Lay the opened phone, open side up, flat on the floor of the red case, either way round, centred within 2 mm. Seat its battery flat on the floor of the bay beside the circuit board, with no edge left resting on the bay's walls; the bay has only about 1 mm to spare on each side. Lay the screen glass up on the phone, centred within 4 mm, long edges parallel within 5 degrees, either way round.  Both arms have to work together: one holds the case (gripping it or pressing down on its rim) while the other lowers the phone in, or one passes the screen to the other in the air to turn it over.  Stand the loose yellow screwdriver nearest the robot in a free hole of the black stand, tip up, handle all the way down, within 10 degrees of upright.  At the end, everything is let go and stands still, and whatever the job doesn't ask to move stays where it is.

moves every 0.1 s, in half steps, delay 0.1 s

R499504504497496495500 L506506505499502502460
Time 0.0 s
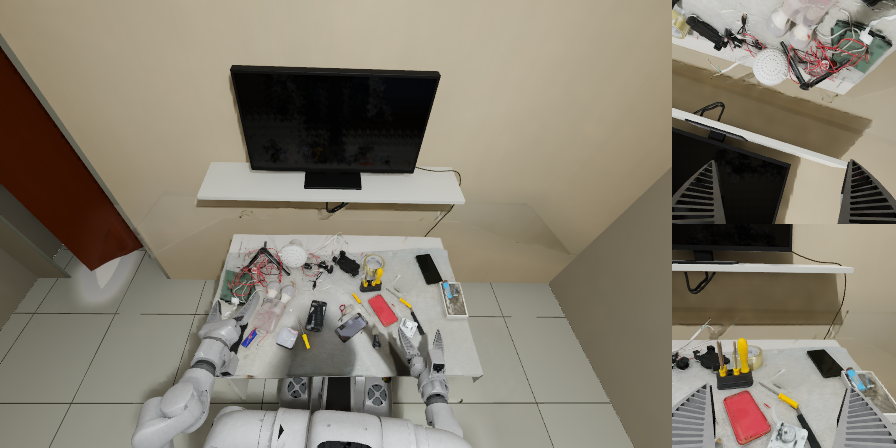C548 R576755356505531595600501494119e571719192 L431718365506538592405531494119e414740233

R498506509494490489500 L509514511496504502460
R496506510492488485500 L511518515495504503460e470470489
R492506512490486484500 L511518515493504502467e465460483
R492506512489486482500 L518522513493506502476
R492502509492490488500 L512516511496504502500
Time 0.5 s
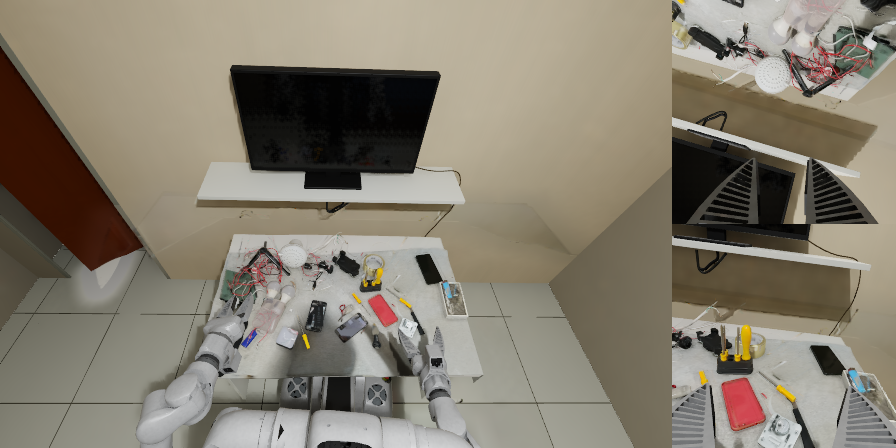C548 R576758358501538593599489503119e578723197 L434722368509541591404529496043e408735232

R494502510494490489500e549520532 L509514511496504502500e474468490
R495506512492486485500e561524540 L511516515494504500500e464460493
R494508513490484481500 L514524515493506502500
R494504510494490489500 L509514511496504502500
R495502512494490489500 L509512511496504502500e473474506
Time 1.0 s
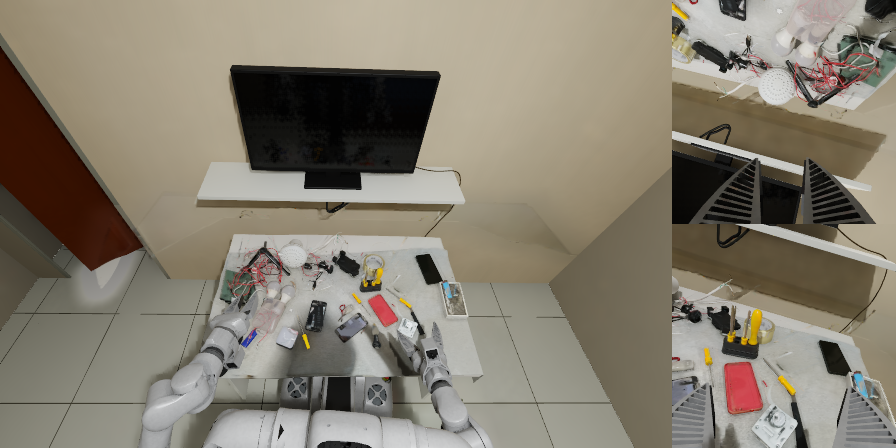C548 R575760360497545589597478514119e590730206 L437726371512545588404528499040e402729233

R495506512492488485500e556520557 L512516516494504500500e467470511
R495504514492486482500e567518569 L515522516493506502500
R499502510493490486500 L509514511496504502500
R501502511493490486500 L506514511496502502500
R501506511490488484500 L510516516495504503500
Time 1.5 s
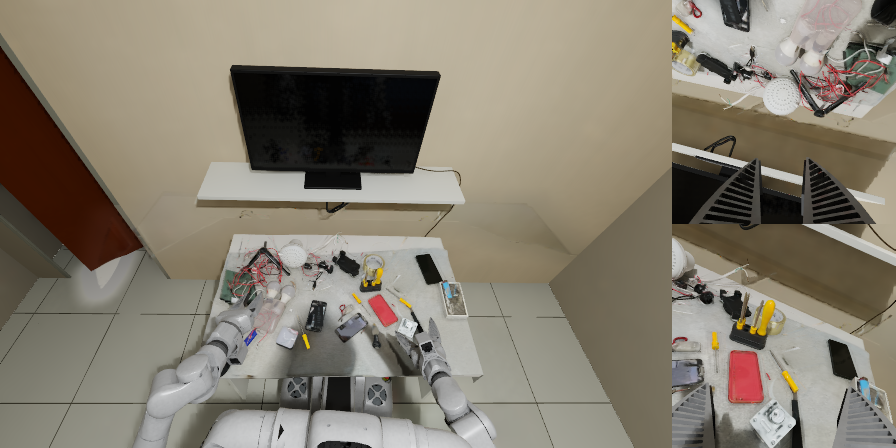C548 R574762361494552585592469525119e601734219 L440730374515549586404526502040e396725237

R501506514490486481500e569496582 L513518519495504503500
R502500513495490488500e562480557 L507510514
R504500514495490485500 L508510512496502502500e478472513
R499506513490488484500 L511516515493504502500e472464520
R502504515492488482500e555474580 L514522515493506502500
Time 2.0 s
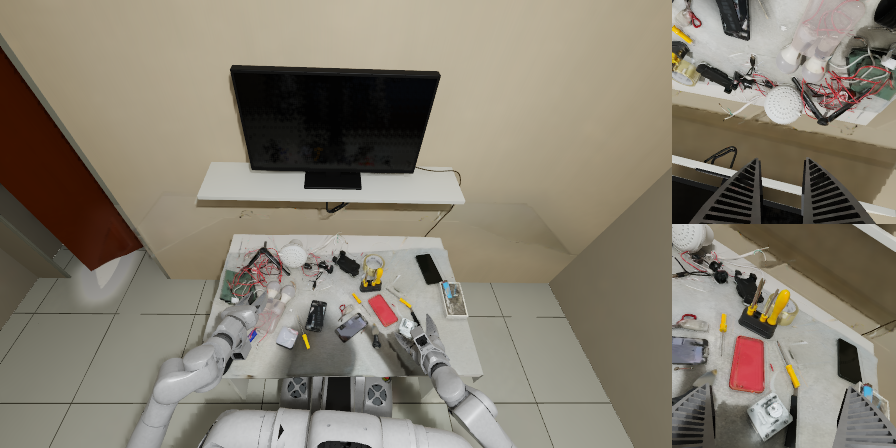C548 R574764363493560580584460537119e613733234 L443734377517553583403525504040e390720242

R505498515496492486500e550460549 L509514511
R504500514496490486500 L511512512496502502500e480470520
R498502514493486486500 L515516513493502502500e472460529
R498506511490484484500 L516522512492504503500
R501504508493488486500e541438541 L511516509495504503500
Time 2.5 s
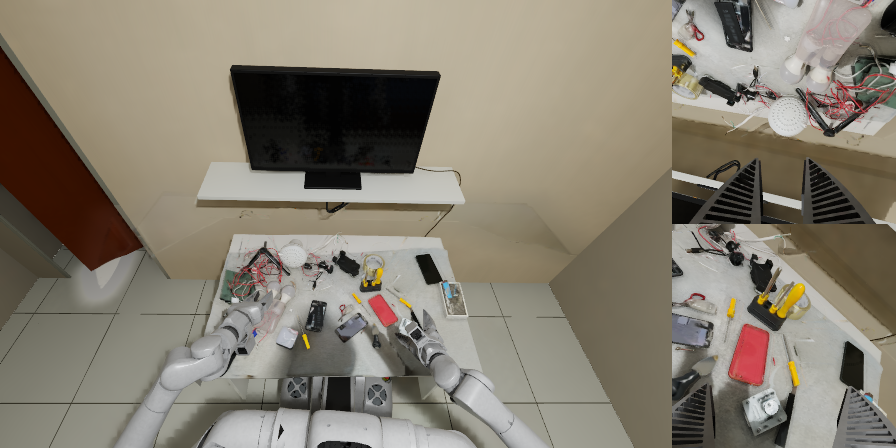C548 R574766366492566575574453548119e623726249 L446739380518558579403523505040e385713249

R499502510495488488500e543424533 L511514509493502502500
R493510508493484486500 L514518512493502502500
R492512506490482484500 L515520513493504502500
R496504507494488489500e518448534 L509512511e485458524
R495500509496488489500 L511510509495502503500e485450527
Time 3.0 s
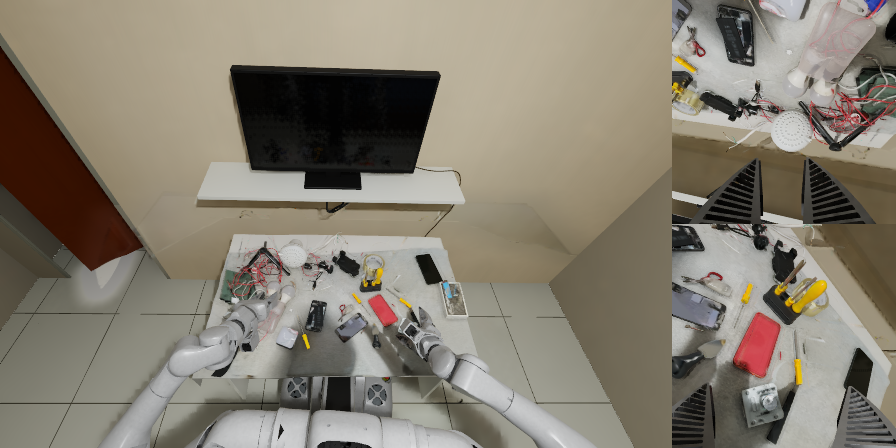C548 R573767367492571570561448560119e631711259 L450743382520563575403522507040e381707257

R490508505493484486500 L515522508489502504500
R492510506492482485500 L518524510490502502500
R495504509495488490500 L511514509
R493504508497486492500 L511514509495502503500
R491504508495482488500 L512518511492502503500e494454540
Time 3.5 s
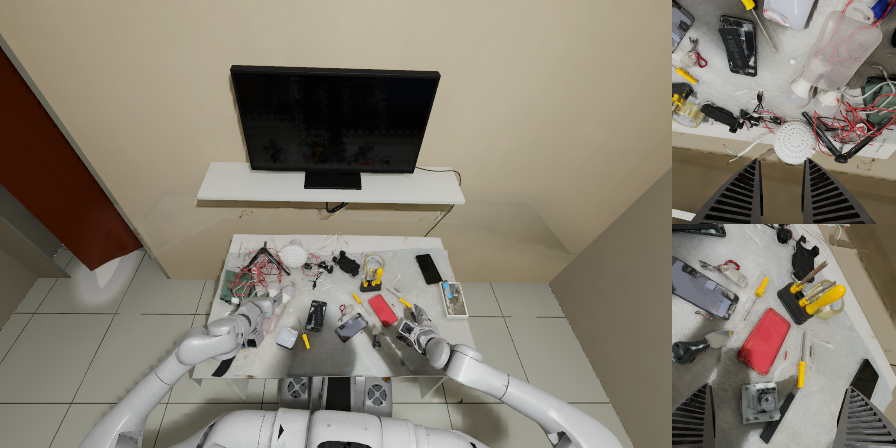C548 R572768369491576565548446569119e634701267 L453748384520568571402520508040e378698264

R489510504492482488500 L515518513492502503500e496450544
R497478524501488490500 L513516506493502502500
R499472528504488490500 L514516505493502502500
R496486520501482487500 L516518506490502502500
R493490518498480485500 L516520509490502502500
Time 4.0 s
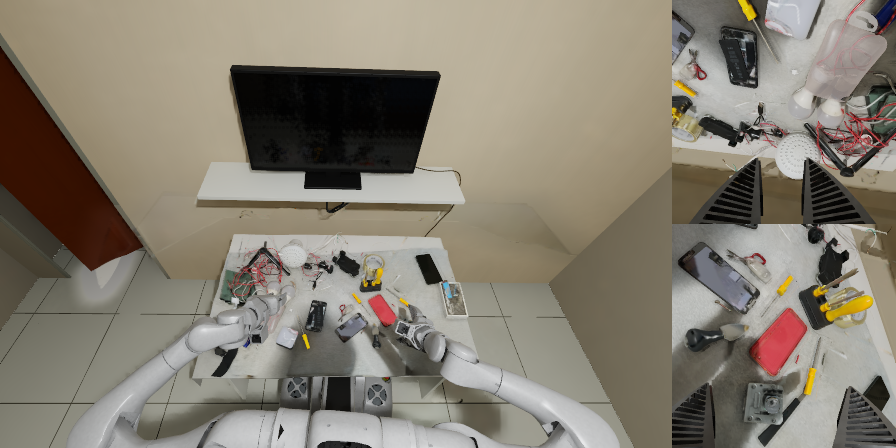C548 R571772369489581558532447579119e634702272 L456753385519573565402518508040e378689273

R494488513499488492500e499512526 L511512509
R492472527504488493500 L512512508495500503500
R491494513496482489500 L515518508492500503500
R486488517499478489500 L516520512492502503500e513462546
R489478522504486493500 L512510508e509482529
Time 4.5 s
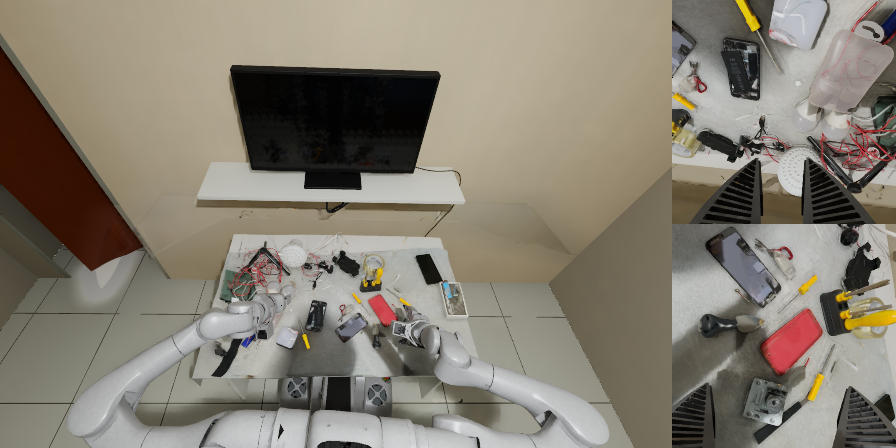C548 R570774369490585552515449585119e634705276 L460758386518579559402517508040e379681283

R489490512500486494500 L509500514496500502500
R485496508497480492500 L515512510492500503500
R486500509495476488500e495520509 L516490530497500503500
R485498511496476489500e492522512 L521480537500500503500
R482506503495476490500 L522480538500502503500e507558565
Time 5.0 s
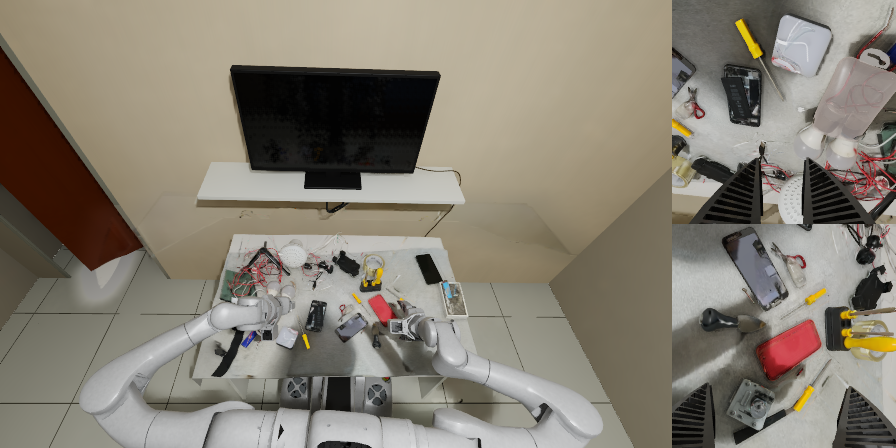C548 R567772372489586549496450587119e633706279 L462767384516585550401515506040e382682293

R486510501494476489500 L531482535499502502500e512570566
R485504505494476489500 L538478536498504499500
R485500508495476490500 L530494523494502500500
R485500508497476492500 L524506515493502502500
R486502507495476490500 L521502518496502502500
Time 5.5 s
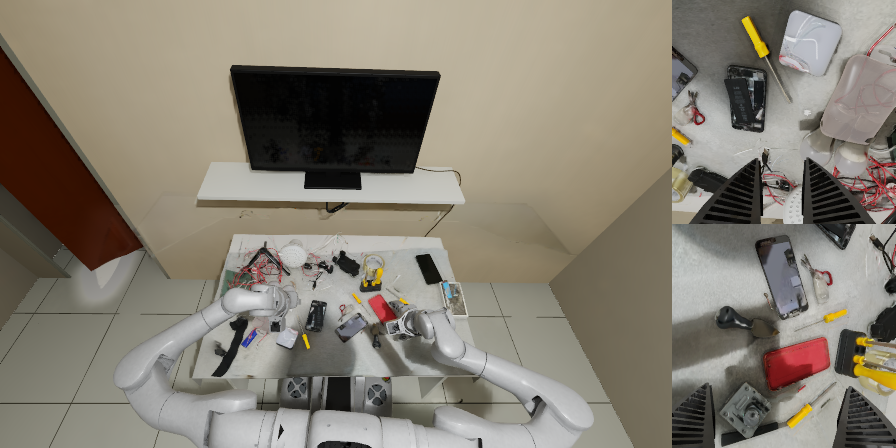C548 R564774373487590541473457586119e632709282 L467770388514589544401512507040e385693307

R486504504495474490500 L518502519493500502500
R483500507497476492500 L517504517493498502500e517470544
R486502504495476490500 L516494527496498502500
R483502504495474490500 L518500521496500502500
R485502505497476492500 L518502519496500502500
